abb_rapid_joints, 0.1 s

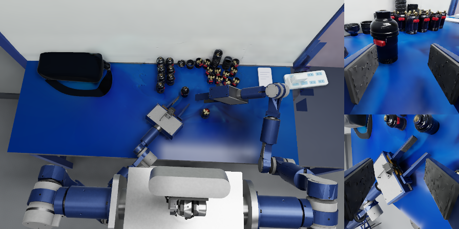R joints -72 91 93 -100 48 105 12, 437 -81 169, 12 74 -67, 12 -68 -73, 53. L joints -71 -108 123 -79 40 -5 -13, 463 -2 35, 78 -59 -20, -60 -80 1, 55. Camera 1 37 1297, 30 0 -95, 5 -100 1
T_ROB_R: MoveAbsJ [-72.0,91.0,93.2,-100.3,47.7,104.6,11.9], vmax, fine, tool0;
T_ROB_R: g_MoveTo 53.2;
T_ROB_L: MoveAbsJ [-70.7,-108.4,122.5,-79.0,39.7,-5.5,-13.2], vmax, fine, tool0;
T_ROB_L: g_MoveTo 54.7;

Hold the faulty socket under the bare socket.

T_ROB_R: g_MoveTo 53.7;
T_ROB_L: MoveAbsJ [-69.4,-107.7,124.0,-80.9,40.0,-4.1,-13.1], vmax, fine, tool0;
T_ROB_L: g_MoveTo 54.3;
